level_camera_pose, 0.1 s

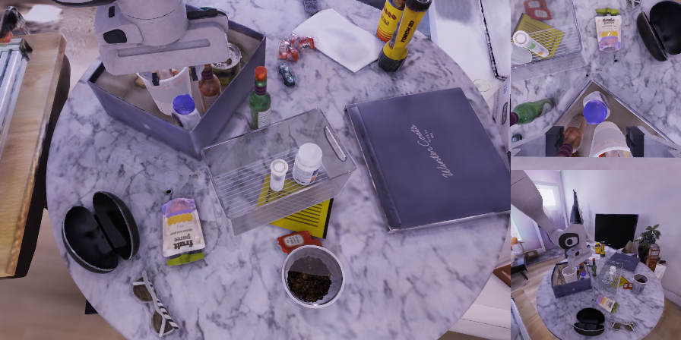R -144 462 423, 0 100 1, -99 0 -16, 60. Camera 670, 0 89 45, 100 0 0
R464615356500600501401500484060

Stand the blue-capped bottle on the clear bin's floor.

R464622356500600500401500484062
